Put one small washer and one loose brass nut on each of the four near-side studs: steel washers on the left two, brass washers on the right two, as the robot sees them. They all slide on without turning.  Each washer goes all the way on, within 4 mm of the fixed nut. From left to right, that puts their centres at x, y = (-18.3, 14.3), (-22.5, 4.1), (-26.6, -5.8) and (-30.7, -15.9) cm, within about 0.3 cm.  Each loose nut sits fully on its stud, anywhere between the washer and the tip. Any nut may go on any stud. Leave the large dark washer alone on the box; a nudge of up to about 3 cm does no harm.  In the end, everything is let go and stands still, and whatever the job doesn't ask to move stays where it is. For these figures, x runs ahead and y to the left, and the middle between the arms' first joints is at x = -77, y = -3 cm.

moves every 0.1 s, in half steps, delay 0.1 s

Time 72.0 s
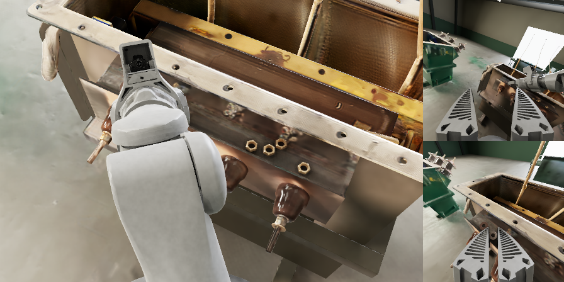C562 R477654359484570569597500523018e506596220 L433617289508537593595468505119e436574125

R498502497500500500494
R498502497498500501494
R499502498498500501494
R498502497500500500495
R498502497500500500507
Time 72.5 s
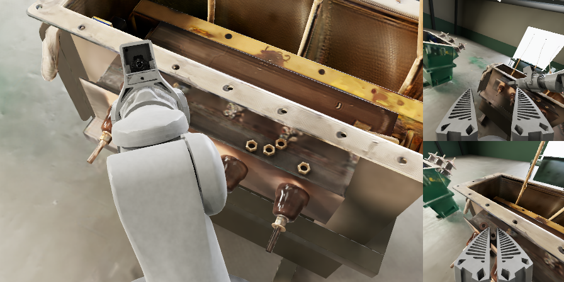C562 R477654359484570569597500523016e506596220 L433617289508537593595468505119e436574125

hold
hold
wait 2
R499502498500500500514
R499502498500500500513
R502502499499500498509
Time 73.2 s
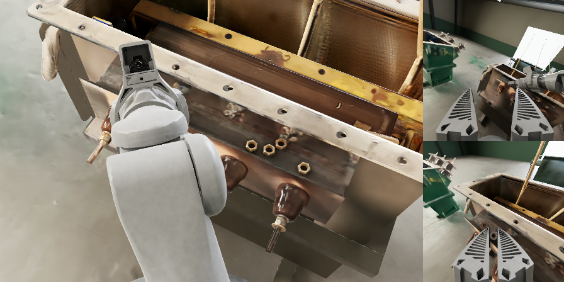C562 R476654358483570569597501523025e506596220 L433617289508537593595468505119e436574125

R504502500
R504502500
R506504501
R507504500
R500500500500500500500
R500500500
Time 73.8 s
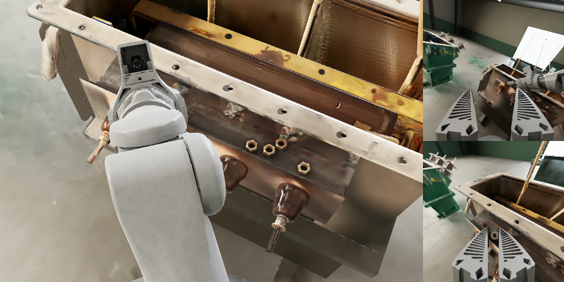C562 R476654358483570569597500524027e506596220 L433617289508537593595468505119e436574125

hold
hold
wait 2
R504502500499504498500e500500500
R508502497499510498500e499500498
R510504496499510498500e498500497
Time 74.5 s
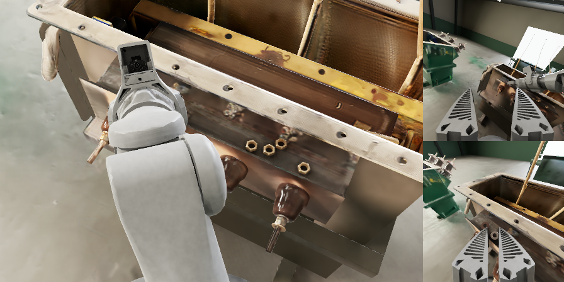C562 R476654358485570569598501520028e506596220 L433617289508537593595468505119e436574125

R506504498e498500497
R503502498
R503502498
R502504499
R502504499
R503502498
R503502498
R502504499
R502504499
R503502498
R503502498
R502504499
R502504499
R503502498
R503502498501500497495
R502504499501500497495
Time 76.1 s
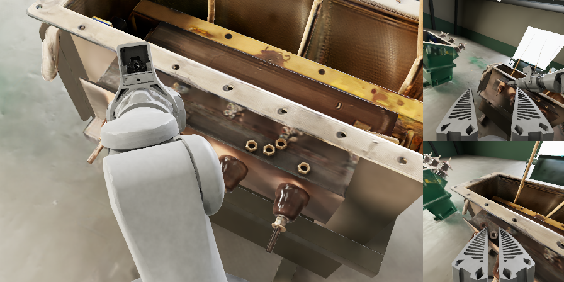C562 R477654358487571570598500518026e506596220 L433617289508537593595468505119e436574125

R502502499500500500494
R499502498500500500494
R499502498500500500494
R498502497500500500494
R498502497500500500494
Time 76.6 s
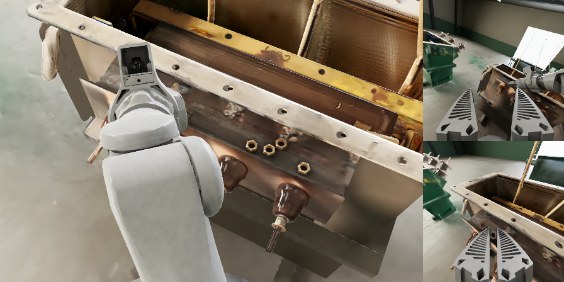C562 R477654358487570570598500518017e506596220 L433617289508537593595468505119e436574125

R496502498500500500494
R497502499500500500495
R499502498500500500507
hold
R496502498
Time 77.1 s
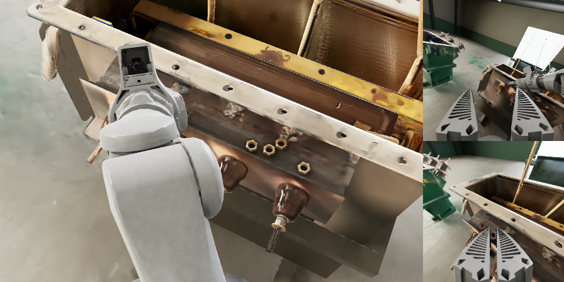C562 R477654358488570570598500518016e506596219 L433617289508537593595468505119e436574125

R496502498
R496502498
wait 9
R497494499
R497484499
R494480494505498490500
R490476492514496481500e514520481
R491480489520496475500e523532469
R498488489524498471500
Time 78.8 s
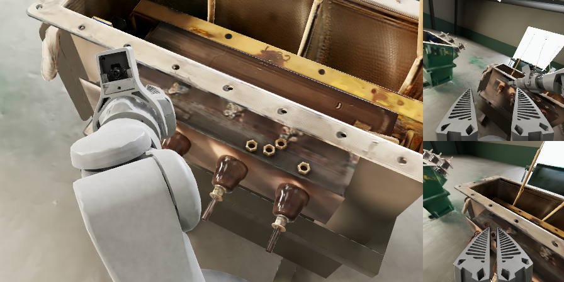C562 R475651356493567574597489520016e507598216 L433617289508537593595468505119e436574125

R490490485527498471500
R492494484527496471500
R491498482524494471500e533528474
R492496484527494471500e536528482
R495494489528494473500
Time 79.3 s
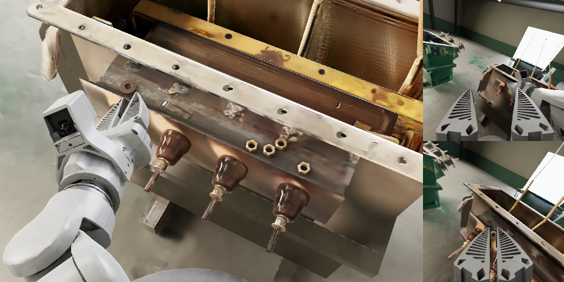C562 R471649350505548588589457518016e512606206 L433617289508537593595468505119e436574125

R494494487528494473500
R489498483528492473500
R486498483528490473500
R489498483528488473500e529514493
R489498483528488473500e527512494
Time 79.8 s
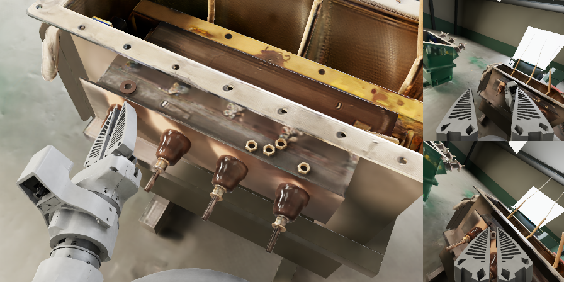C562 R468650345507526596575435512016e518609202 L433617289508537593595468505119e436574125

R492494488528486473500
R487494487529484475500
R489496486527484476500
R486496485526482474500
R486494485526480474500
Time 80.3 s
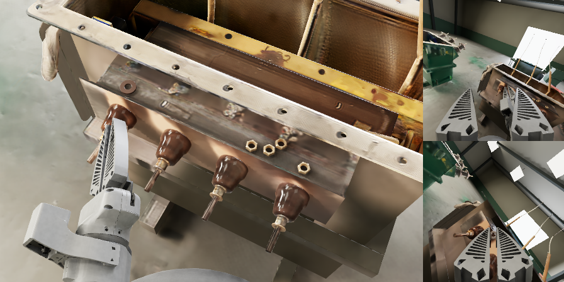C562 R465651339496501600554416503016e525612201 L433617289508537593595468505119e436574125

R489498486524480475500e518506495
R489498486522478474500e525508494
R485510481514476474500
R488510481512476471500
R489502486512476471500
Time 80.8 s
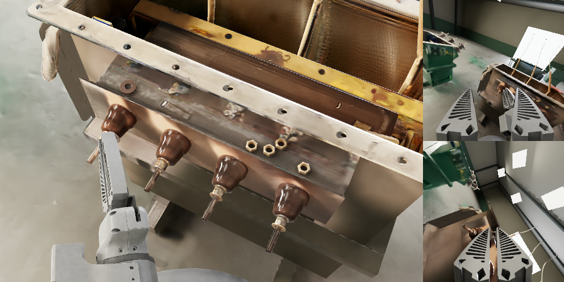C562 R462653335477489597534406497016e532614201 L433617289508537593595468505119e436574125

R490500488507476470500
R492500488503478467500
R495500489498482468500e579500502
R494500490495484465500e574496505
R491502487490488466500
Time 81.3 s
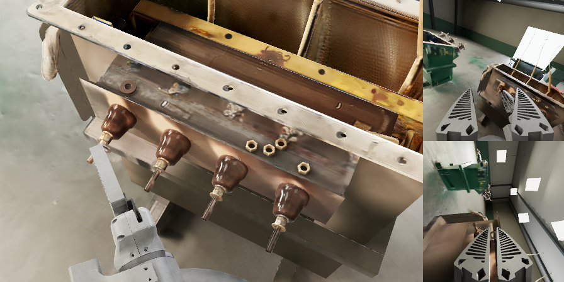C562 R459656330456498590506400501016e550615203 L433617289508537593595468505119e436574125

R492500488490492466500
R491496494490496466500
R491496496487500465500
R489494498488504467500
R487492499490506466500
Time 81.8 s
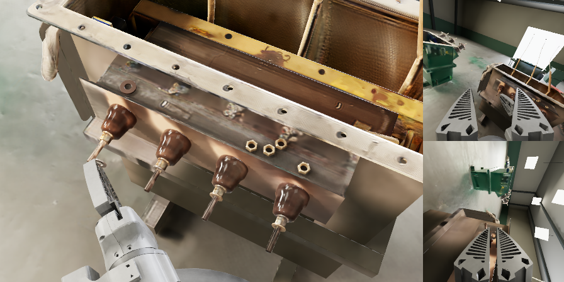C562 R457662326458528586470406516016e560613210 L433617289508537593595468505119e436574125

R481494500490506466500
R479492504492508469500
R484488508498506482500
R484490508500506486500
R489502505497506481500
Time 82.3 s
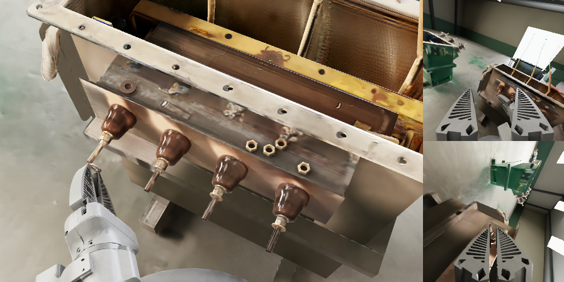C562 R456665325473544586449418526016e552610219 L433617289508537593595468505119e436574125

R483496504498506482500
R487492506500504488500
R487496506500504488500
R490498506500504486500
R487498506500504486500
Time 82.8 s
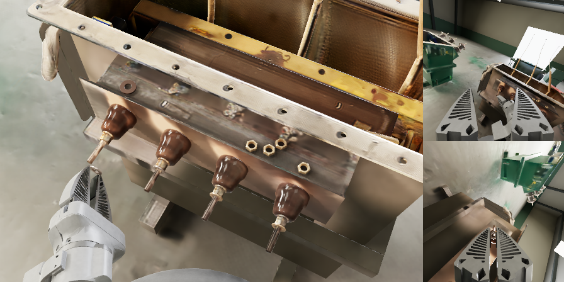C562 R455666326483549585440426531016e544609223 L433617289508537593595468505119e436574125

R487496506501504490500e466498495
R489492505e481502493
R492498498
R494498499
R496496500
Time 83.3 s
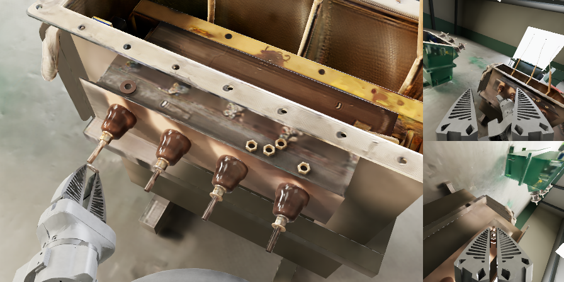C562 R454667326489550586437429533016e538608223 L433617289508537593595468505119e436574125

R494494502
R497496502
R498496501
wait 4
R493508504
R487516509
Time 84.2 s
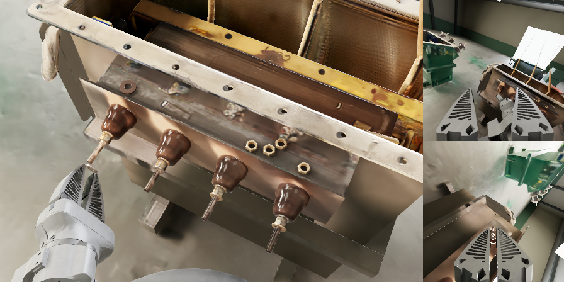C562 R453666327488549586437429532016e537608222 L433617289508537593595468505119e436574125

R484522505
R487522501
R491520501
R494514499
R497512499
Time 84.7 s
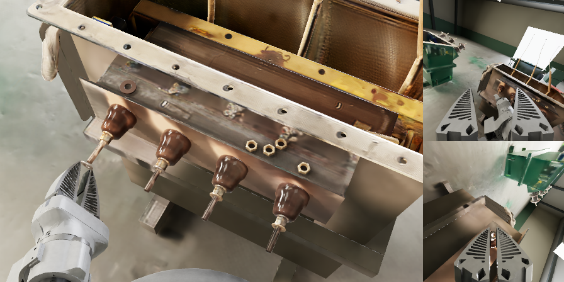C562 R450669329488549586437429532016e532608221 L433617289508537593595468505119e436574125

R497512502
R497512502
R498510501
R502508503
R503506505
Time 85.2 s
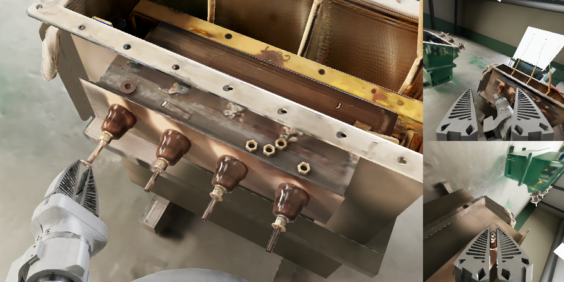C562 R450670330488549586437429532016e531608220 L433617289508537593595468505119e436574125

R505506504
R504506502
R503506501
R502504499
R502504499
R502504499
hold
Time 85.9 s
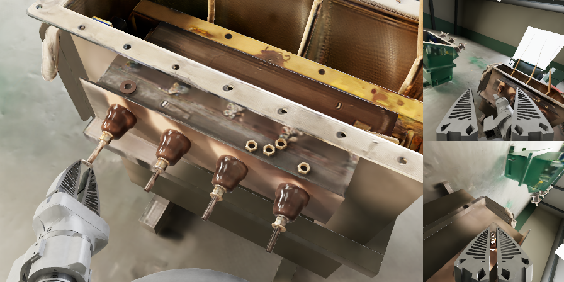C562 R450671330488550586437429532016e531608220 L433617289508537593595468505119e436574125

hold
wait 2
R500500504
R502502506
R503500508
R502500506
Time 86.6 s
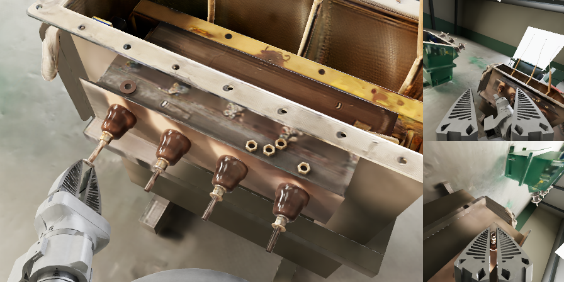C562 R450671331488550586437429532016e531608221 L433617289508537593595468505119e436574125

R503500508
R505500508
R504500507
hold
hold
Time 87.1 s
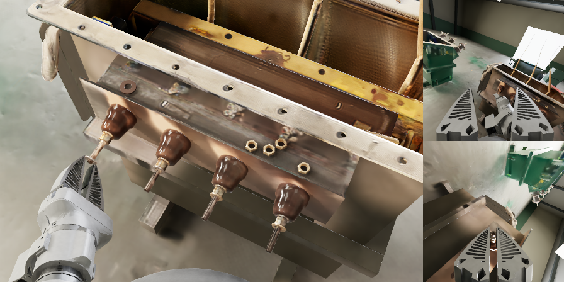C562 R451671332488550586437429532016e531608221 L433617289508537593595468505119e436574125

hold
R503500508
R507500515
R510500520
R511500521
R511500521
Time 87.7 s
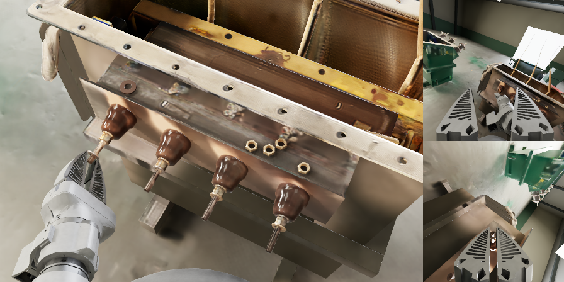C562 R452671335488550586437429532016e532608222 L433617289508537593595468505119e436574125

R510502520
R510502515
R508500512
R506500510
R506500510
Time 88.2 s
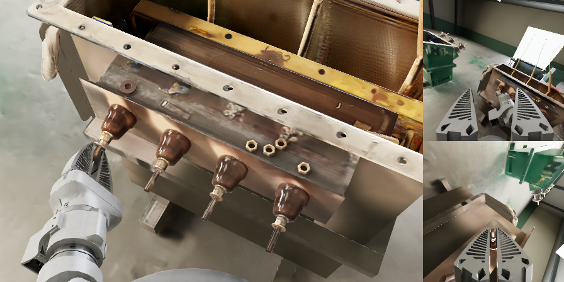C562 R454671339488550586437429532016e532607223 L433617289508537593595468505119e436574125

R506500510
R505500508
R505502508
R504502507
hold
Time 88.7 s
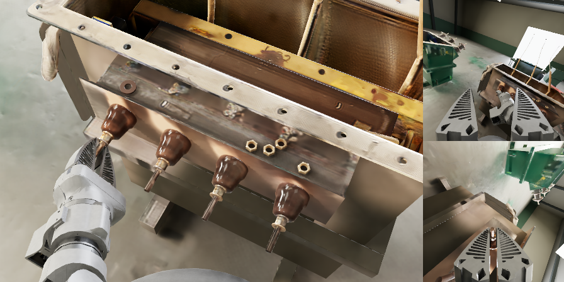C562 R455671341488550586437429532016e533607224 L433617289508537593595468505119e436574125

hold
hold
R501500502500500500514
R501500502500500500513
R503500501500500500508
hold
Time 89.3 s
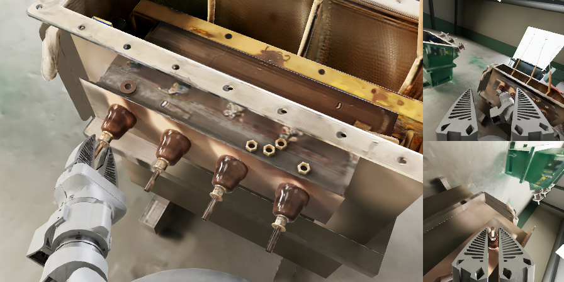C562 R455671342488550586437429532027e533607224 L433617289508537593595468505119e436574125

hold
R496498498
R504490491
R510482482
R521470477
R528462470
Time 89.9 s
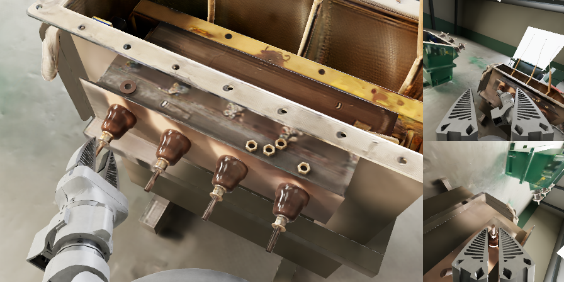C562 R457668338488551585437430533028e538607225 L433617289508537593595468505119e436574125

R538464471498506508500
R544468472495512518500
R549472476495520525500
R550478475492524529500
R551484472489522531500
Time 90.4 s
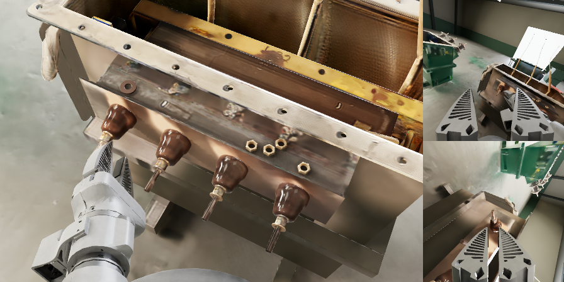C562 R467660332490553584454422543028e549609223 L433617289508537593595468505119e436574125

R554486473489522531500
R555490472488524529500e520524442
R554492473488524529500e514526432
R548502464486520530500
R553500468487520532500
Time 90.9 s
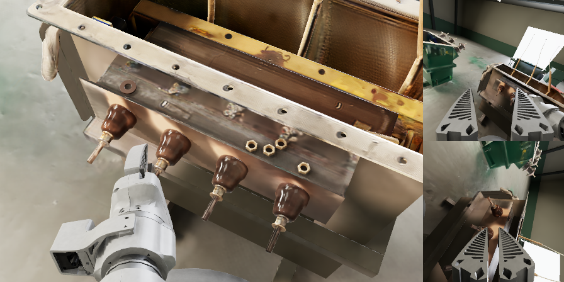C562 R480655327491558581487419557028e554613213 L433617289508537593595468505119e436574125

R558494475489522531500e511516436
R558494475488524529500e498518430
R549502469488520529500
R549500473488520529500
R557498478488522529500e490510440
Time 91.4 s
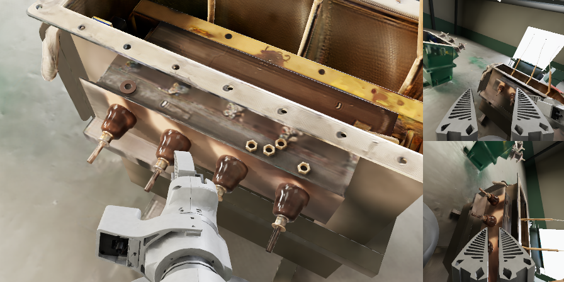C562 R495652323490563577521425563028e556616200 L433617289508537593595468505119e436574125

R556496481487522532500e479510433
R544508469485520533500
R546504475486520530500
R553500483488522529500
R555498486489522531500e459502458
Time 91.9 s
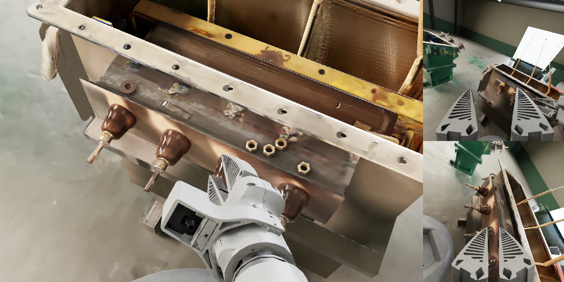C562 R509649321487567573550440563028e554617190 L433617289508537593595468505119e436574125

R555500486489522531500e448502460
R543506482487520532500
R545504488487520532500
R552502493487522532500
R550504497489520531500e466498510
